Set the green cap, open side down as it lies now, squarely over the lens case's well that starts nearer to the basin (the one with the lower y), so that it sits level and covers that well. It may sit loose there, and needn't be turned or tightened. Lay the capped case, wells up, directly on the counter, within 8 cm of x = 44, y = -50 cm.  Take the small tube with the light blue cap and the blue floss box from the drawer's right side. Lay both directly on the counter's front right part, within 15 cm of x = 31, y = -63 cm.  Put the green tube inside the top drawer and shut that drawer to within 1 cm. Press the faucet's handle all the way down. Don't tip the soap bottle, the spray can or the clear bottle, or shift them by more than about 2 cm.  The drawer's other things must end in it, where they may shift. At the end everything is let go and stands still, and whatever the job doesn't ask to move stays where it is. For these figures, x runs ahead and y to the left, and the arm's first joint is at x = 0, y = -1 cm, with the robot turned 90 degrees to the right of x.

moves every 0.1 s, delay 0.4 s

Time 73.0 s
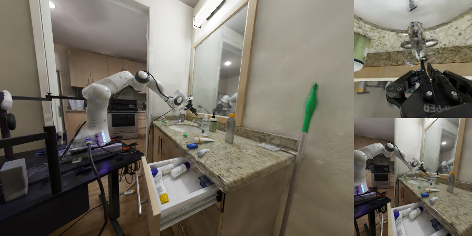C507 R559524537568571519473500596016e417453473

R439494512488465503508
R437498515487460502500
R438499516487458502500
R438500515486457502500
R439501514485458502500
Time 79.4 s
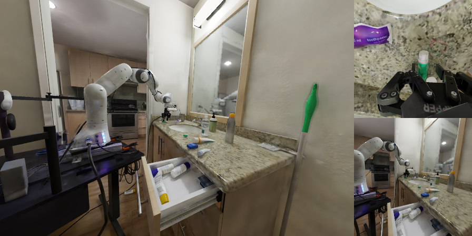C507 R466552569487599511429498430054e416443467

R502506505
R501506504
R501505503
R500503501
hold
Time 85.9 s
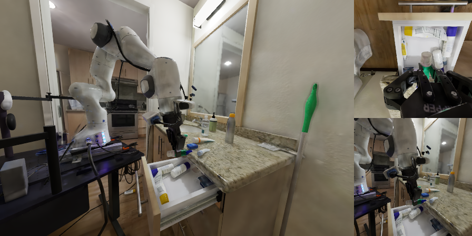C507 R503551345516599505459501591023e413422401

R517553497501498498490
R517544497501497497490
R516534497501497497490
R514527497501498497490
R513518497501498497490
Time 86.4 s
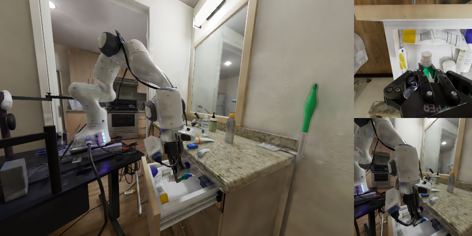C507 R504575343513599507460499592023e425435395

R512512497501498497490
R511508497501498497490
R510506498501498497490
R509506498501498497490
R508506499501498497490
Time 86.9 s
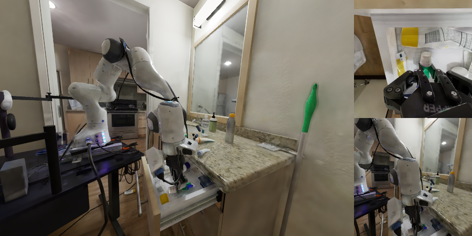C507 R506585343513599506460499591023e430443393

R506506499
R504505499
R503503499
hold
hold
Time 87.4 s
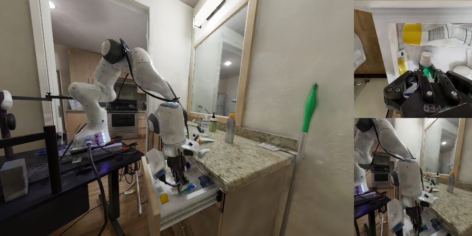C507 R508586342515599507459500591023e431444392

hold
R499499501
R498499501
R498499501
R498499501
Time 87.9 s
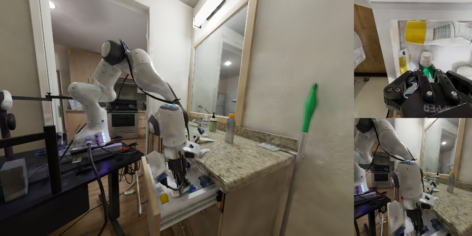C507 R509587342516598507458500591022e431445391

R498499501
R498499501
R498499501
R498499501
R498499501
R498499501
R498499501
R499499501
R499498501
R499498500
R499498500500500500521
R499498500500500500521
R499498500500500500521
R499499500500500500513
R500499500500500500505
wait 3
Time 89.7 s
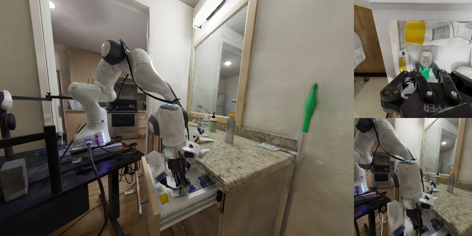C507 R509587342516598507458500591041e431445391

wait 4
R499491500
R498482499
R496466499
R494452499
R489442500
R484437501
R470446501502500502500
R458456501503500501500
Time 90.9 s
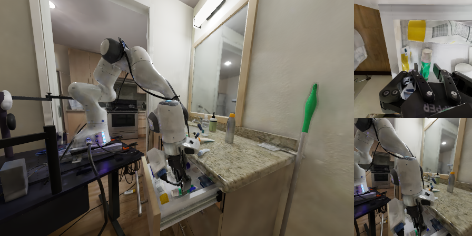C507 R510582341518598507458501591043e429442392

R438474498504500499500
R424487496505499497500
R414494494506499494500
R411495492505500492500
R417495493504500491500
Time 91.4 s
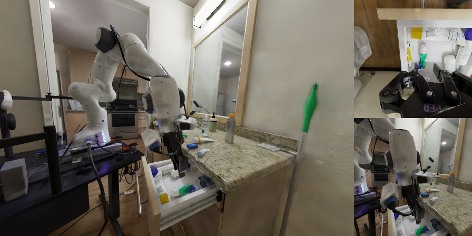C507 R504562339520598507458502591043e419429395

R424493495503499491500
R440499497502499492500
R452506498501499493500
R472522501501499494500
R486535501501499496500
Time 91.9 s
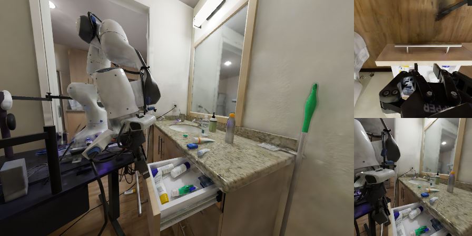C507 R472562334526595514459498591043e405419392

R499546500
R506554498
R514553497
R520548495
R528533496
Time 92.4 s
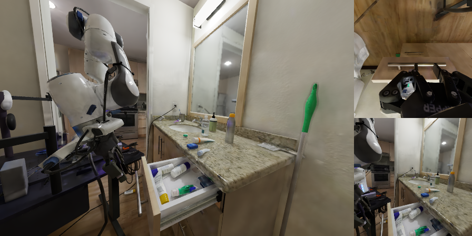C507 R455568335534593516459499591043e399418388

R533521497499499498500
R541511501500500496500
R546506504501500494500
R556505510502500492500
R566506516503500491500
